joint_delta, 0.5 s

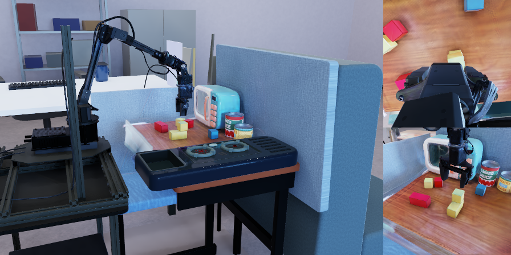R joints 11 19 8 1 61 14, 348 66 95, 1 0 -100, -7 -100 0, 52. Camera -51 -1144 421, 32 90 -29, 94 -34 0

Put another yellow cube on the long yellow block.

R574559407497537784500
